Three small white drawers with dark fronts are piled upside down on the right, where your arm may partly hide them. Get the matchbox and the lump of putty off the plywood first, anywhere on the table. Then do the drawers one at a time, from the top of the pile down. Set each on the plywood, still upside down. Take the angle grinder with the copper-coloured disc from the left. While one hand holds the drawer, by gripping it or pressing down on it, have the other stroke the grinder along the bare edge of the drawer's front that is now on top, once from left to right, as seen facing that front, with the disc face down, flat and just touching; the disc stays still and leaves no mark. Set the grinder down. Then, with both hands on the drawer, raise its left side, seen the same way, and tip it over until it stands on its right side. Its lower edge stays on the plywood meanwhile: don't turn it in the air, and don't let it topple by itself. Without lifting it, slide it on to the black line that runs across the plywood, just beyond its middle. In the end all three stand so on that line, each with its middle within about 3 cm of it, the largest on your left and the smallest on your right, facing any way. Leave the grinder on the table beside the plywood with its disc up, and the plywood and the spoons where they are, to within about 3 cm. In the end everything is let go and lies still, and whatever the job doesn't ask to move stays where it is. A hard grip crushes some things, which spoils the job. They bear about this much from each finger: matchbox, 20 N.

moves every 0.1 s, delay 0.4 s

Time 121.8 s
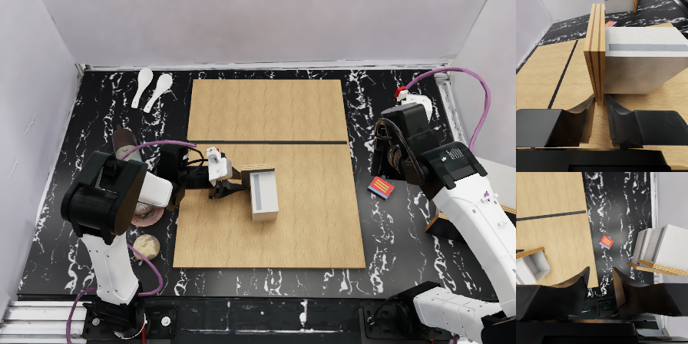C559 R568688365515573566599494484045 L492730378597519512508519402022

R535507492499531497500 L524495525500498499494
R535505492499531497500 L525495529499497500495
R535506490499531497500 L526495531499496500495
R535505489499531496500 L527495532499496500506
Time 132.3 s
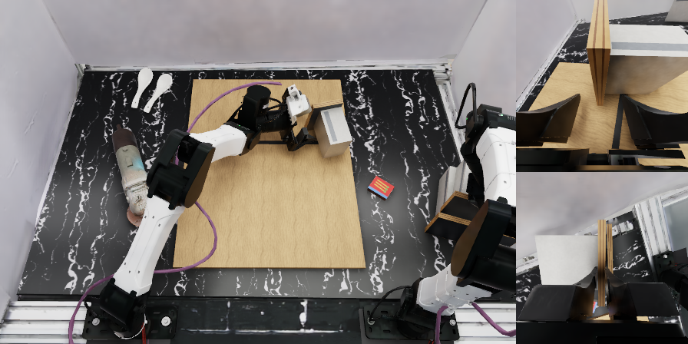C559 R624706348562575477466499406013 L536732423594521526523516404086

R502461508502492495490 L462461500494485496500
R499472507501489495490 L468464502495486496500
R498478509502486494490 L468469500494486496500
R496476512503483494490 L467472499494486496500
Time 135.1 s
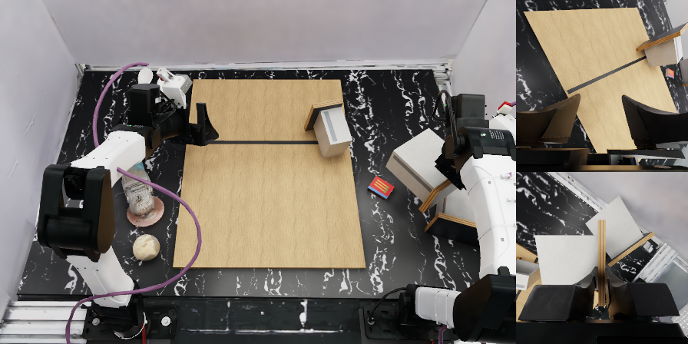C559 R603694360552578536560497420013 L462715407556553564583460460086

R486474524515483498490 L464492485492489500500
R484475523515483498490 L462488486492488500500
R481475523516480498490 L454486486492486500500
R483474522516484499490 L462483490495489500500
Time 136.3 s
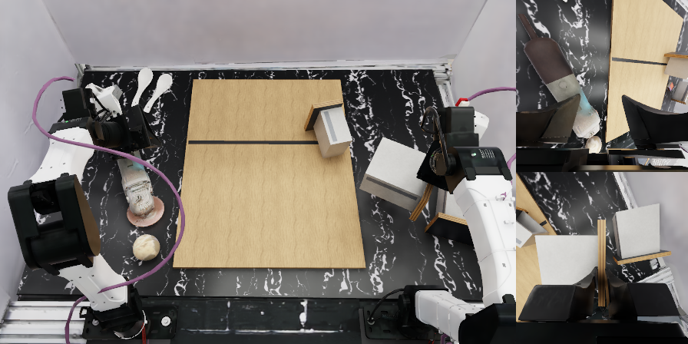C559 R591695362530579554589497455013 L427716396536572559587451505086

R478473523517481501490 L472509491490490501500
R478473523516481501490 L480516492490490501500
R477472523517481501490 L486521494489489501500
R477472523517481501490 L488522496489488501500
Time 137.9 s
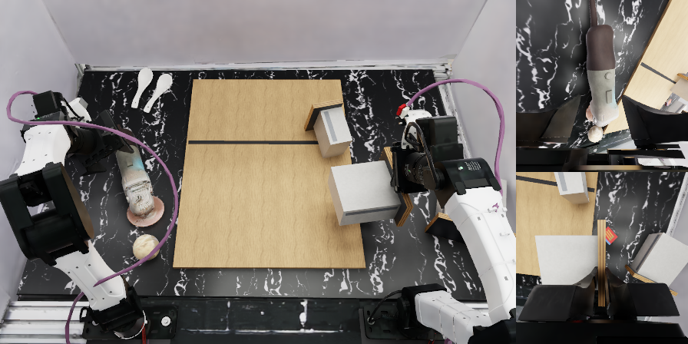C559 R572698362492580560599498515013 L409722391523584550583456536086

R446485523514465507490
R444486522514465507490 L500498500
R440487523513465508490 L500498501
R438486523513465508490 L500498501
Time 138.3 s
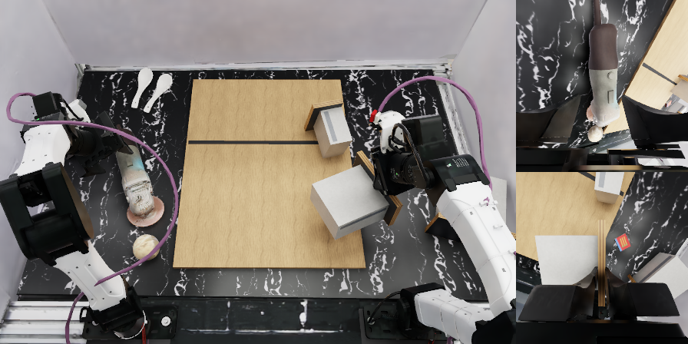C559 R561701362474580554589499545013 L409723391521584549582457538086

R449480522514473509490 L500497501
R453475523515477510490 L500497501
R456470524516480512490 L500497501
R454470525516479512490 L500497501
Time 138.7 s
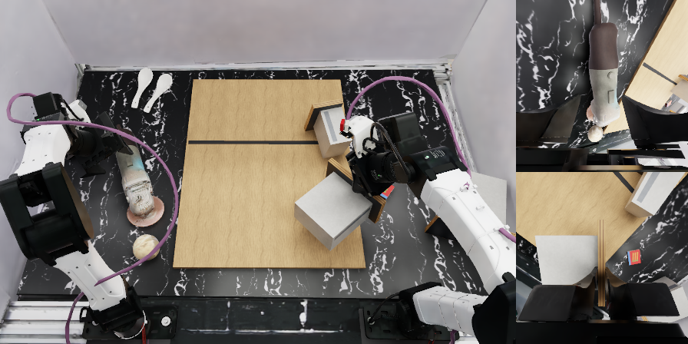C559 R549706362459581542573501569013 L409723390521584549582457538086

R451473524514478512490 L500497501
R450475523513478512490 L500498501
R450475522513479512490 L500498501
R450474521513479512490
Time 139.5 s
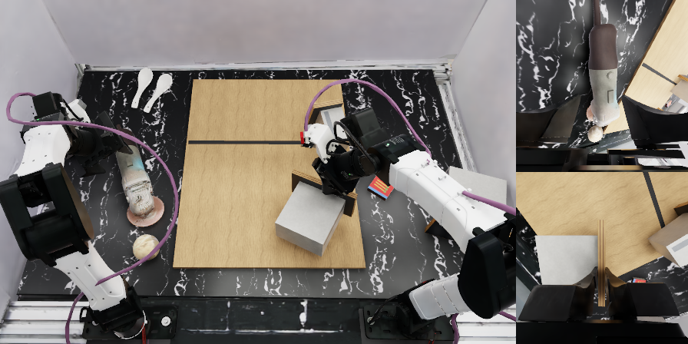C559 R534713365448582525546502589013 L409723391521584550582457538086

R452476515510480513490
R457474514509482514490
R462474513509484513490
R466476512508486512490
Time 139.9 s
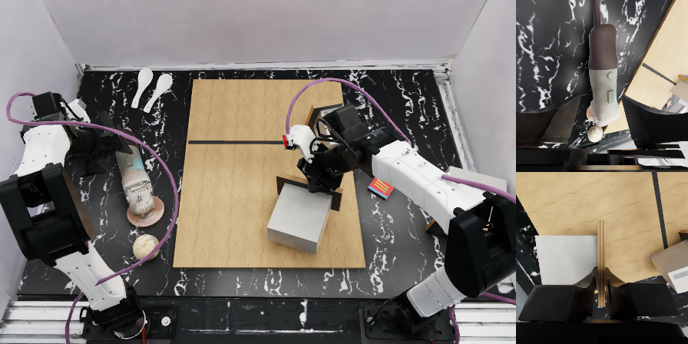C559 R526716367445582517532502595013 L409723391521584550582457538086

R468477510507487511490
R469478508506488511490
R470479507505488511490
R471479505505489510490
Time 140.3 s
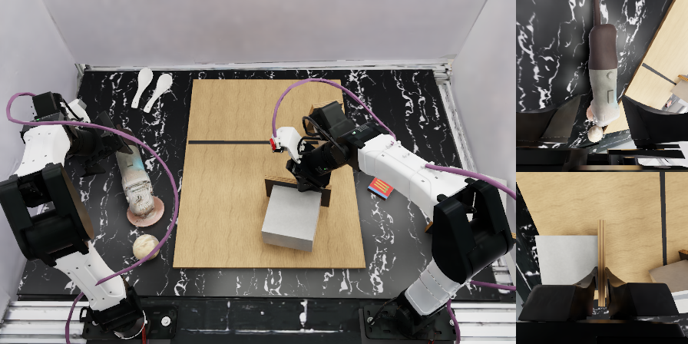C559 R520718368443581511522502598013 L409723391521584550582457538086

R472479505505489510490
R473477505505491511490
R476476505504492511490
R477476504504493511490
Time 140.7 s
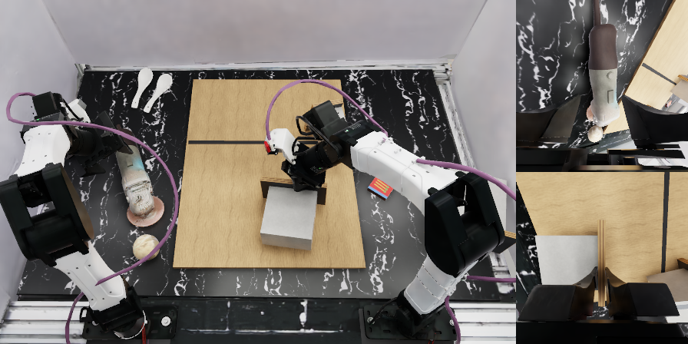C559 R518720369443582508516502599013 L409723391521584550582457538086

R477476504504493511490
R478476504504493511490
R478476504504494511490
R479478503503494510490
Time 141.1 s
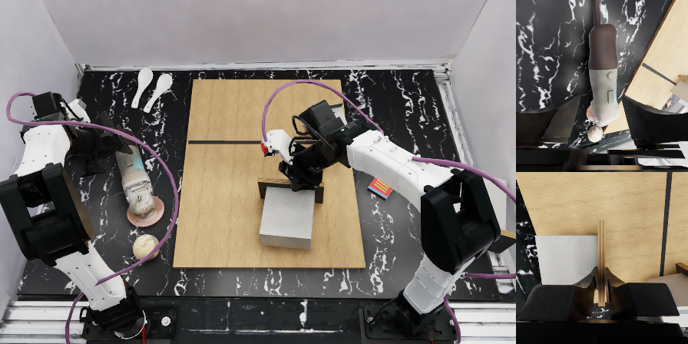C559 R517720369443582507513501599013 L409723391521584550582457538086

R483483502502495509490
R489489501502497506490
R494494501501498504490
R498497501
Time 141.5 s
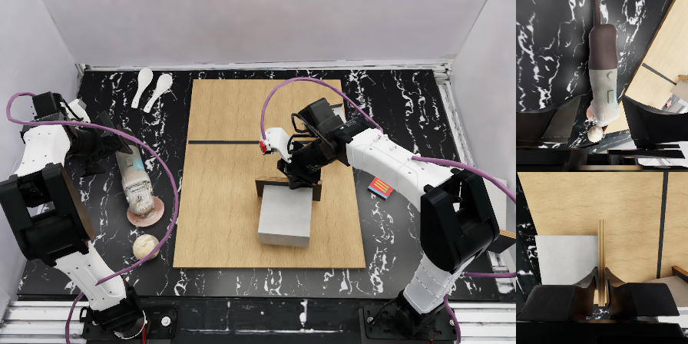C559 R515718370440580506510500599013 L409723391521584550582457538086

R499498501
hold
hold
hold
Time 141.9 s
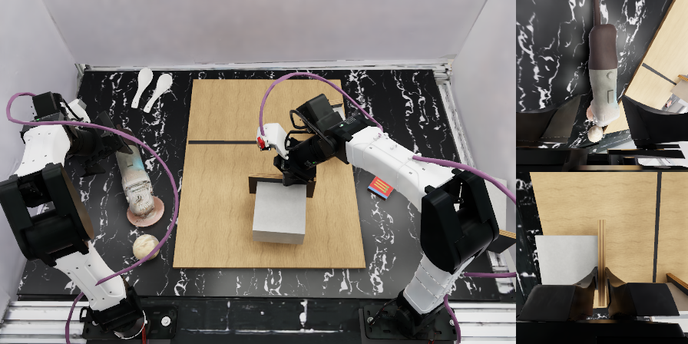C559 R511715370436576505507500600013 L409723391521584550582457538086

hold
hold
R501508500 L505506500494503497500
R500517500 L511513501488505495500
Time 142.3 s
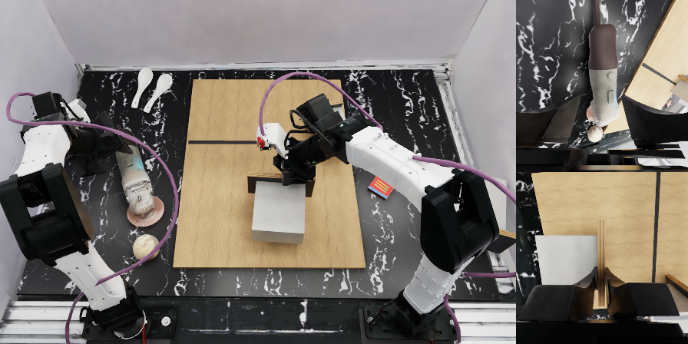C559 R511714370435576505506499600013 L409723391521584550582457538086

R499525500 L516523501483507493500
R500532497 L521534497479508491500
R501529496 L523534490481508492500
R501522497 L522529489485507494500
R501516498 L519522491489506496500
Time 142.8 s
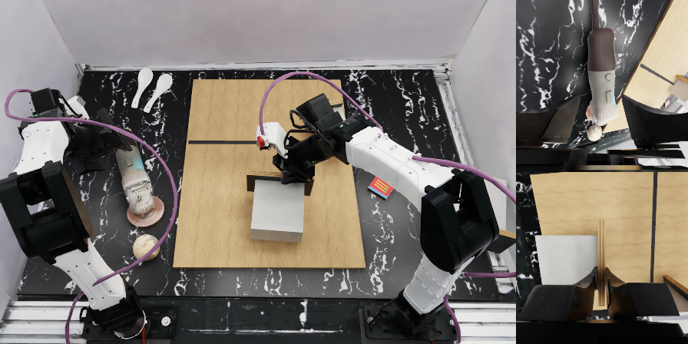C559 R510715371434575506506497600013 L408721393522584549582457538086

R502513498 L517520494492505497500
R503513497497500498490 L514519495492505497500
R503514496497500498490 L514519495493504497500
R503513495497500497490 L513519495493504498500
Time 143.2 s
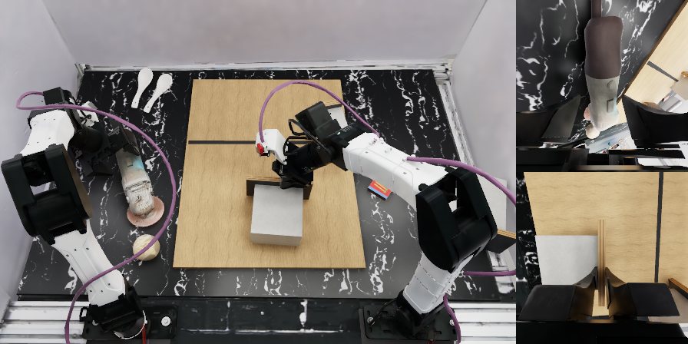C559 R510719371434575506506497600013 L412729392529589536580457541086

R503510496497500498490 L513519495494504498500
R502506497 L514520496494504498500
R502505497 L513522496494503498500
R502505497 L512522495494503498500
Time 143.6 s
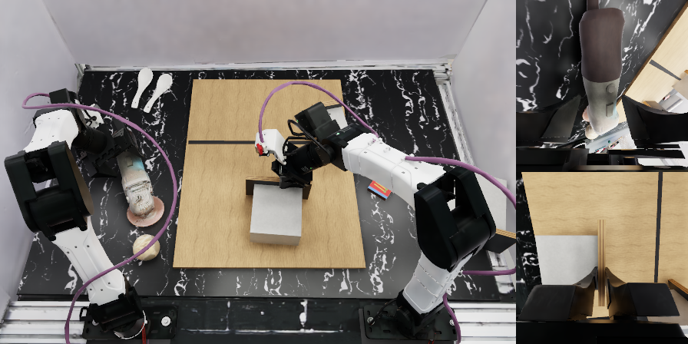C559 R510721371434575506506497600013 L414732392531589533581457540086

R502505497 L511520494494502498500
R502505497 L510518493494502498500
R502505497 L510517492493502498500
R502505497 L510517491493502498500
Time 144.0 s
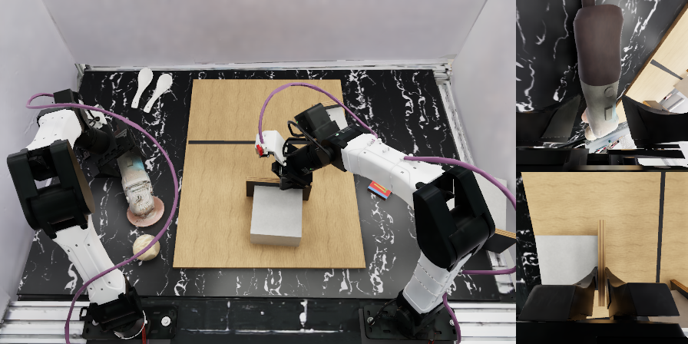C559 R510721371434575506506498600013 L415733393532589532581457539086

R502505497 L510517491493502498500
R502505498 L509515491494502498500
R502504498 L506510492495501498500
R503504498 L503505494497501499500
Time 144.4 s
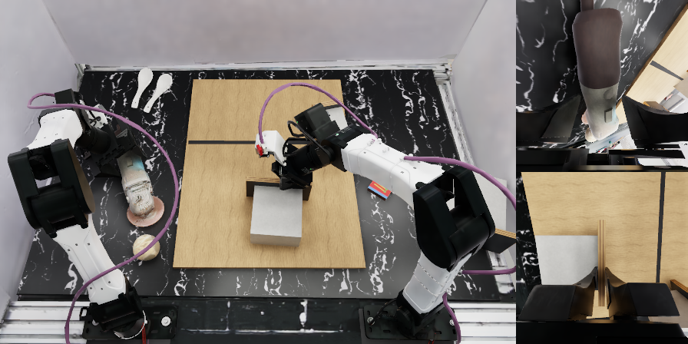C559 R510721371434575506506498600013 L415733393532589533581457539086

R503503498 L501501497
R503502498 L501500497
R503502498 L501500498
R503502499
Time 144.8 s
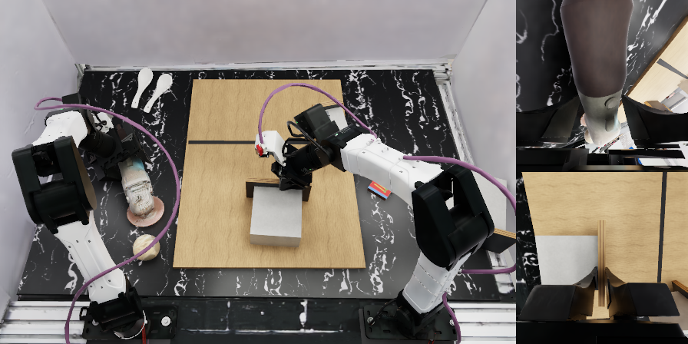C559 R509722371434575505506499600013 L418737392534590528581457539086

R503502499
R503502499
R503502499
R503502499
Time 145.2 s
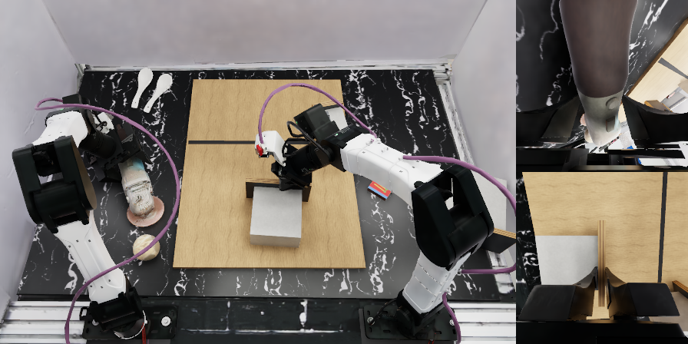C559 R509722370434575505506499600013 L418738391534590527581458540086

R503502499
R503502499
R505496498500500499540 L500500500500500500460
R508491498500500499540 L500500500500500500460
R511489499501500504537 L500500500500500500460
R514487501502500509505 L500499500500500500460
R515486502504499515500 L500499500500500500460
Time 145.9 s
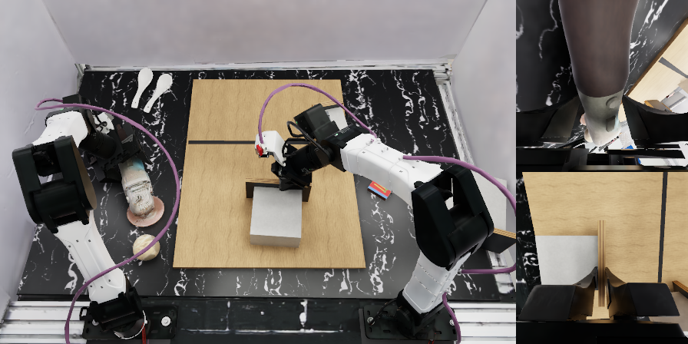C559 R510722370434575505506499600015 L418738391534590526581458540080

R516484505505499517500
R520483507507499522500
R526483507508499526500
R528483509510499526500 L504485500501499500490
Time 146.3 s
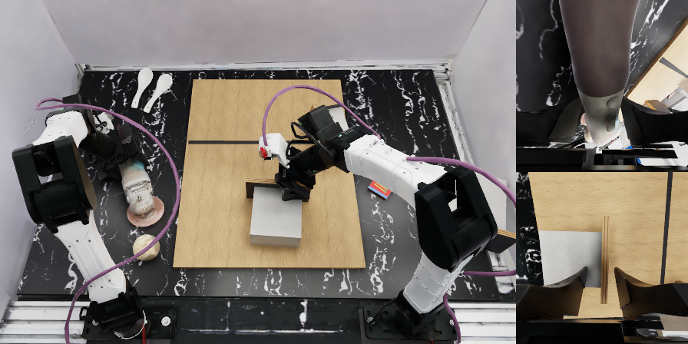C559 R512722368432573502504501600054 L418738391534590526581458540074

R525483511511499525500 L508471500501498500490
R519482513512498523500 L511457500501497500490
R508478516515497523500 L514447501502496501490
R503476520518496523500 L516437501503496500490
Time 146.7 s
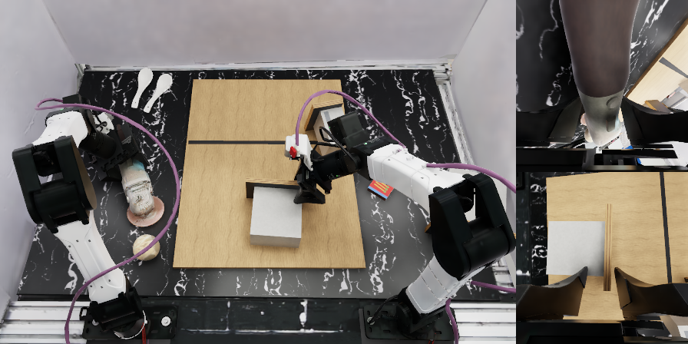C559 R520721367419559502504503600054 L418738391534590526581458540074

R501480520518496522500 L516427503506494498490
R499480518516497518500 L511429507508494497490
R500482519516497517500 L510422510512493498490
R498478518515498514500 L506427512514494499490
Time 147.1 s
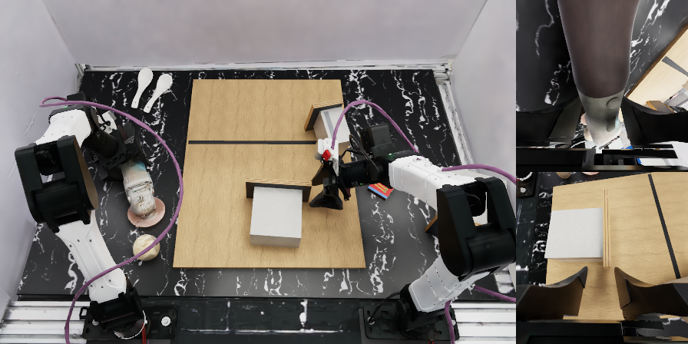C559 R528724366411545504507504600054 L419738390531592523583462541074

R498478517512498511500 L505431512514495499490
R499486514510499512500 L513423512515494499490
R499486512509499511500 L512428511514494498490
R501487511507500509500 L512431511514495498490
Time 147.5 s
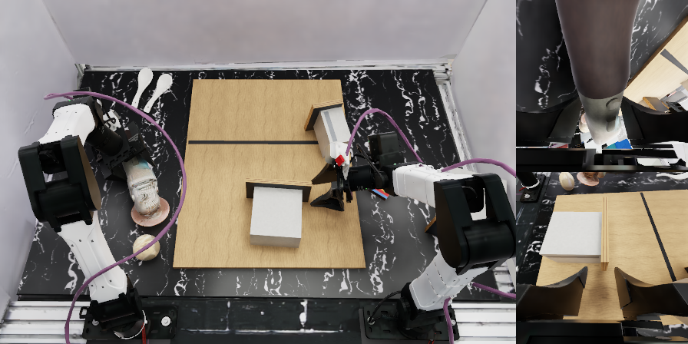C559 R529725368406533506505498600054 L422734388531593517582464544074

R501490512508499511500 L517422511516494498490
R500485514509499510500 L513426511516494498490
R501487512508499509500 L511429511516494498490
R501489512508499511500 L515422511517494498490
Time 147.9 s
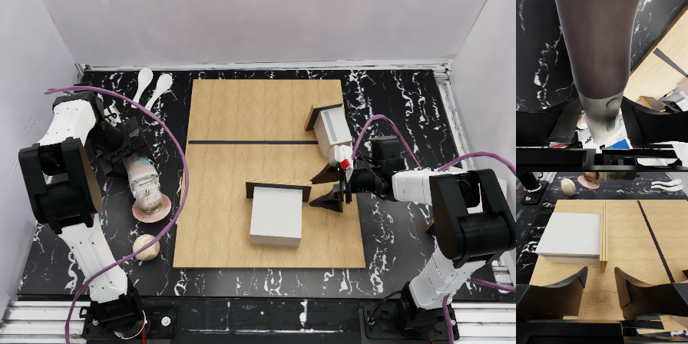C559 R529727368404526506505496600054 L424730389530594518582465545074

R501485512509499510500 L512427511516494498490
R501486511508499508500 L510430511516494498490
R498487511507500506500 L520426511518493498490
R498483512508500505500 L517430510517493498490
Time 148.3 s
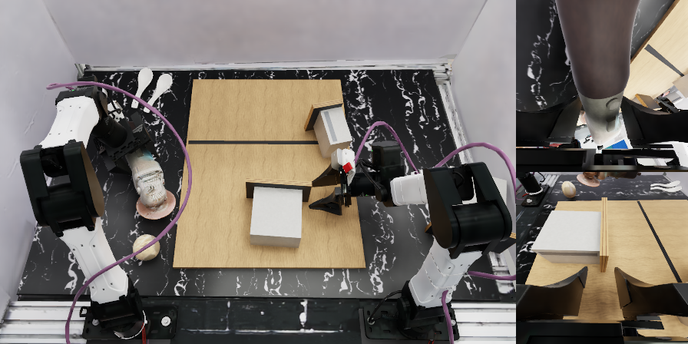C559 R529729368403521506505496600054 L426726389529594519582466547074

R496492509505500505500 L527424511518492499490
R497491508505499505500 L523427511518493498490
R497488509506499504500 L516431511518493497490
R496490509506499504500 L519428512519491497490
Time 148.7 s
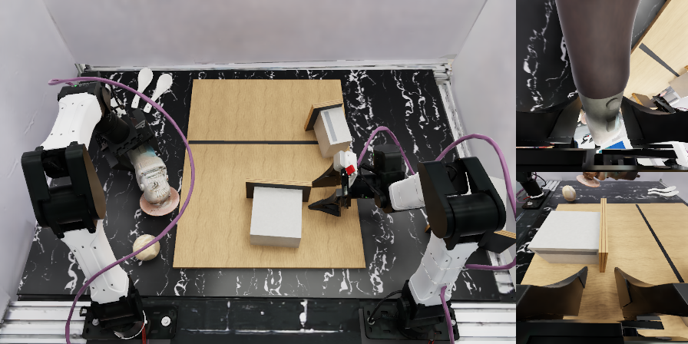C559 R529731369402517507506496600054 L429722389527594519581467549074

R496487509506499504500 L514431512519492498490
R494494506504499504500 L524427514521490499490
R494492505504499504500 L523429514521492497490
R495489506505499503500 L518431513521493496490
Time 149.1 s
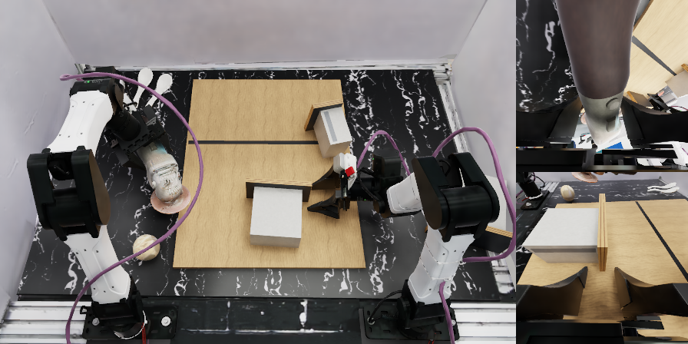C559 R529733369402516508508498600054 L435719389525595519581468550074

R493491507505499503500 L524429515522492496490
R494489508505499503500 L517432515522492496490
R492495506503499503500 L525429516523490497490
R494494506503499502500 L523429516523492496490
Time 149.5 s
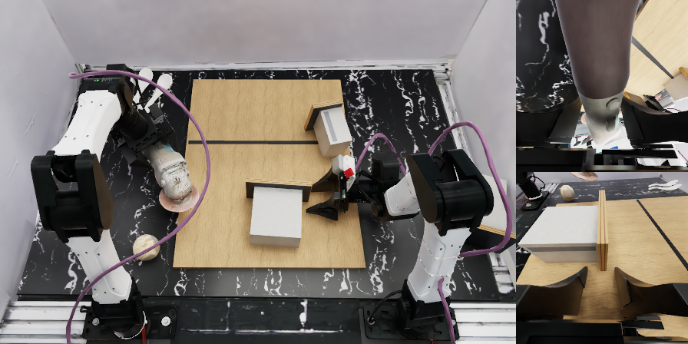C559 R528735368401515508508500600054 L440717388521596520580471553074

R495494506 L517431517523493496490
R497494505 L523428518524491495490
R497494506 L516430519524492496490
R497494506 L511430520524492495490
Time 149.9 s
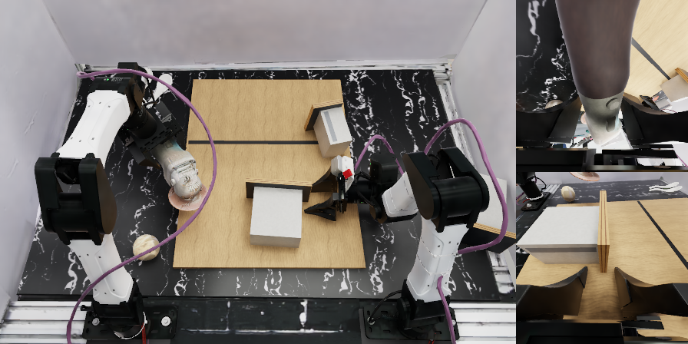C559 R527736368401513507507499600054 L445715388518596521578473556074

R497494506 L509429520525494494490
R498494506 L505429521525495494490
R498494506 L503429521525495494490
R499494506 L504430520525496493490
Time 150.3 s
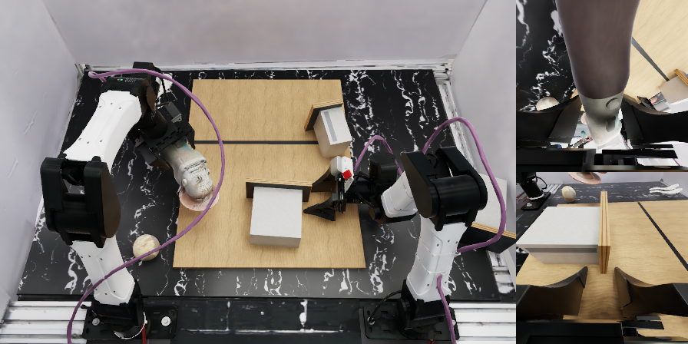C559 R527736368401513506506499600054 L450715387515597522577475558074

R499495506 L518427519525494494490
R500495506503501500500 L531432516523493496490
R500496505503501500500 L543443514519492498490
R501497503 L551458509515492499490
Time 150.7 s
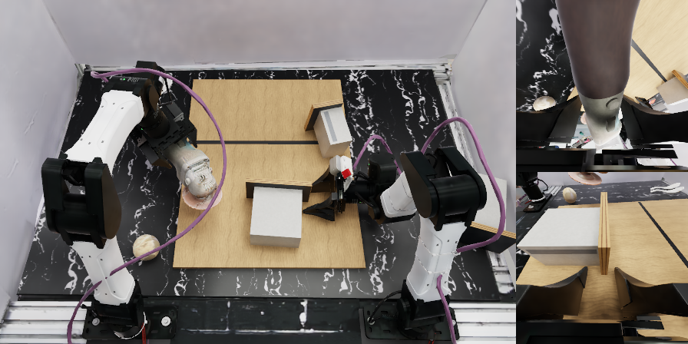C559 R526736368401513506506501600054 L451713388514596524576474560074

R501498502 L548467508512490499490
R501498501 L543472511511488500490
R501498501 L539475518512486500490
R501498501 L540479524513486500490
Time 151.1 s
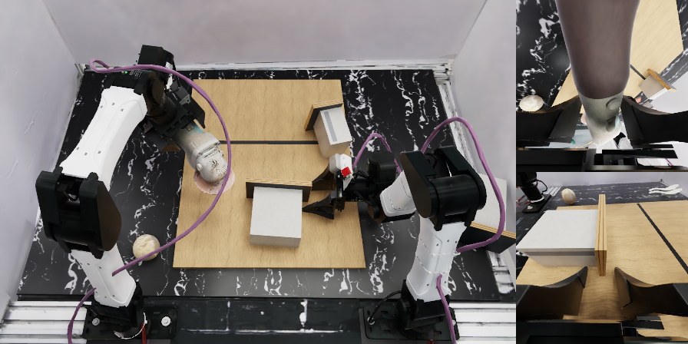C559 R526735369401512506506500600054 L459699391514591538573465558074

R501498501 L542486526513487500490
R500498501 L544489525512488500490
L542488524512489500490
L530485524512490499490
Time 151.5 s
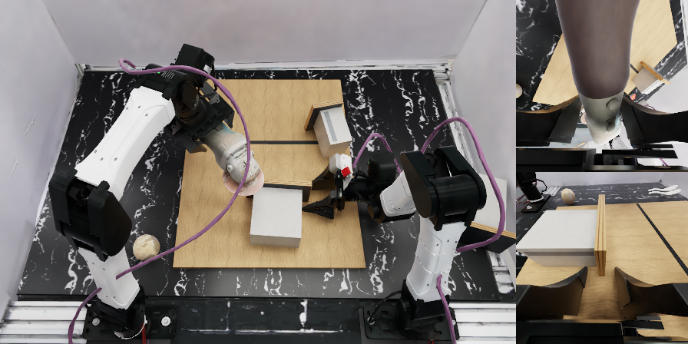C559 R526735369401512507507499600054 L474694388510591541571465560074

L525483524513490498490
L519482524514491498490
L517482524514491499490
L516482525514492499490
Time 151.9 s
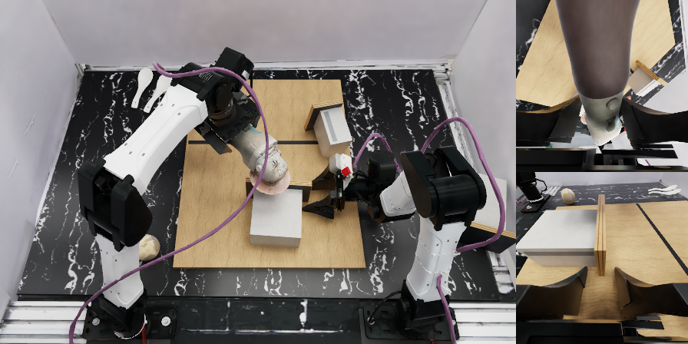C559 R526735369401512507507499600054 L488696389505591542569467564074

L517482524514493499490
L516482522513495499490
L513481522513495498490
L511481522513495498490
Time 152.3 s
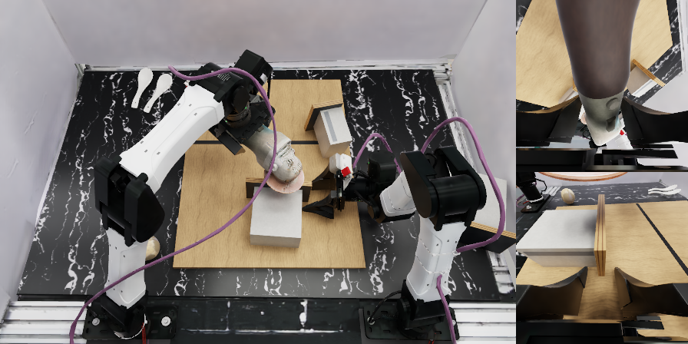C559 R526735369401512507507499600054 L494697389503590542566466567074

L510481522514495499490
L511480522514495499490
L509480522514495499490
L507480521514496498490
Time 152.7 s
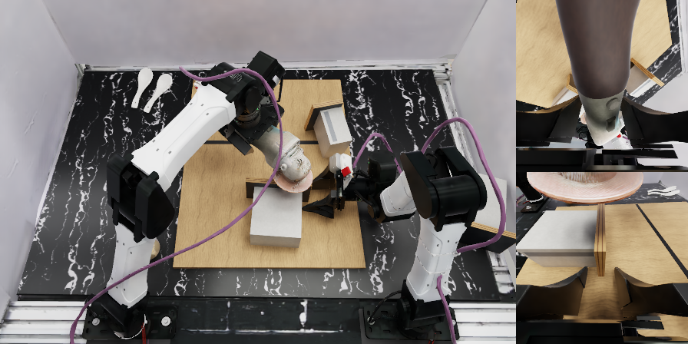C559 R526735369401512507507499600054 L498698390502590542565467568074

L504480521514496498490
L502480522513496498490
L501480522513496498490
L502480522513496498490
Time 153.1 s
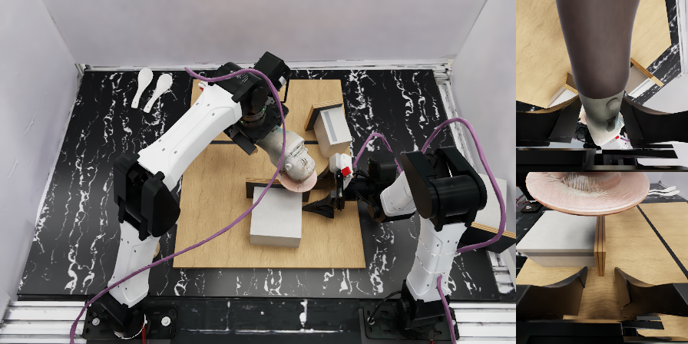C559 R526734369401512507507499600054 L500698390501590543565467569074

L502481521513496498490
L502483519512497498490
L503487516510498498490
L503489512507499498490
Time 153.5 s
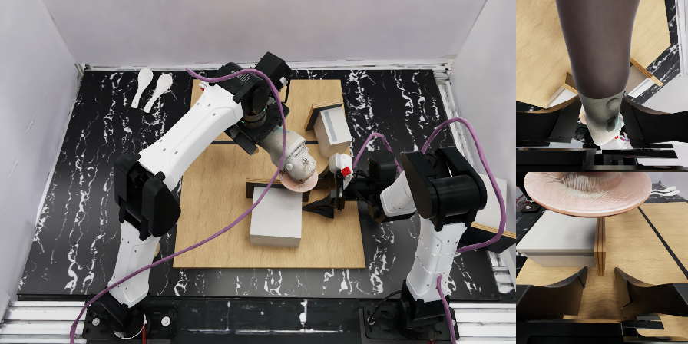C559 R526734369401512507507499600054 L501698390501590543565467569074

L503491507505499498490
L502493504503500498490
L502495502
L501497500
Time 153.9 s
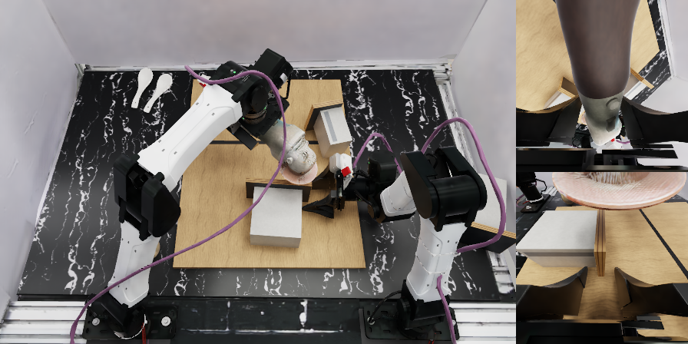C559 R526734369401512507507499600054 L500695394499587550563462567074

L500497500
L500498499
L500498499
L500498499
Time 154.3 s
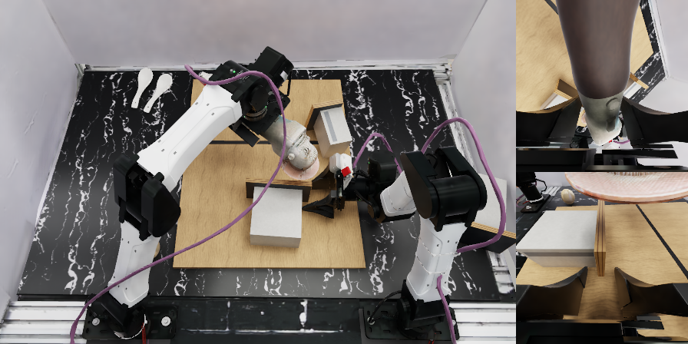C559 R526734369401512507507499600054 L501694395500585553562459567074

L500498499
L500498499
L500498499
L500498499
L500498499
hold
R500500500500500500460 L503509499500501498490
R500500500500500500460 L505521498500501497490
R500500500500500500460 L507529498499502496490
R500500500500500500485 L507532495498502496490
R501501500500500500488 L508523496499502496490
R500501500500500500488 L508514497501502495490
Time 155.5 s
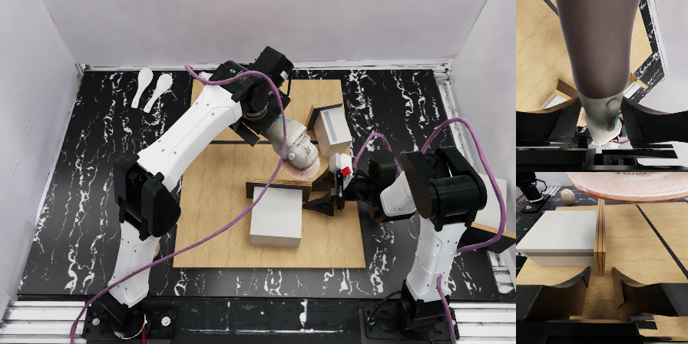C559 R526734369401512507507499600029 L502694396501585553562458566074

R500501500500500500488 L508506498502501495490
L507505497502501496490
L502507496501501497490
L497510495
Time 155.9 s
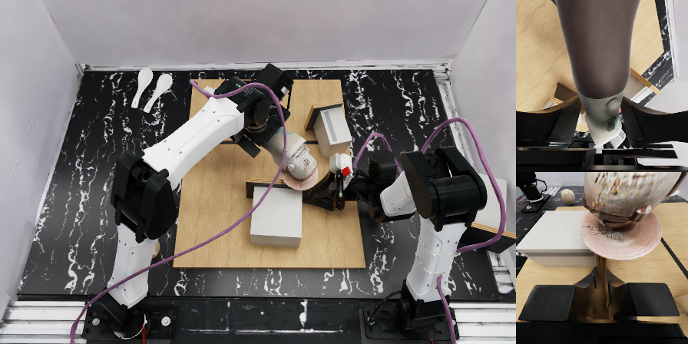C559 R526734369401512507507499600013 L502706395500586551563460567074

R500500500 L488510494
R500499500 L481509494
L475509494
L470509496497501502490
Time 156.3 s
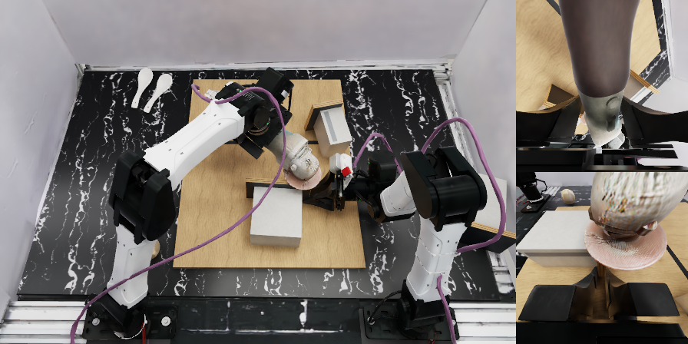C559 R526734369401512507507499600013 L504707397504584553561456565074

L467508498498501502490
L466507499498501502490
L467507499499502502490
L469507499499502502490
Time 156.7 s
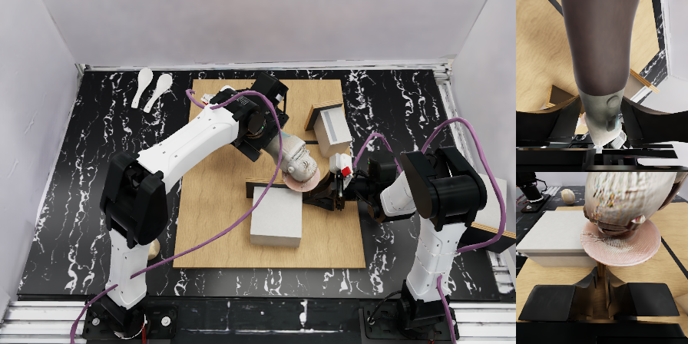C559 R526734369401512507507499600013 L502708395506584554560454565074

L471507499499502502490
L472507499499502501490
L473508499498503501490
L472508498498503500490
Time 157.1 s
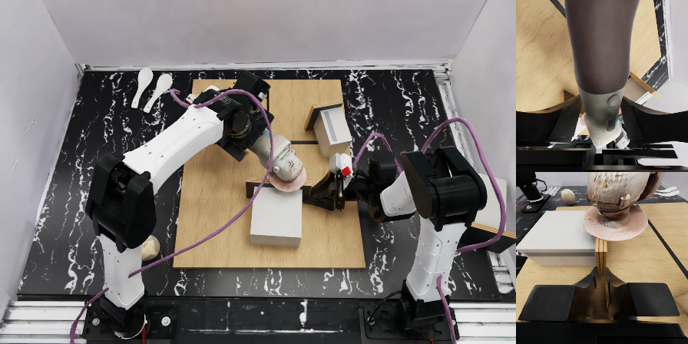C559 R526734369401512507507499600013 L493709396505584554560455566074

L472508498498503500490
L473508498
L474508497498502500490
L476508498498503500490
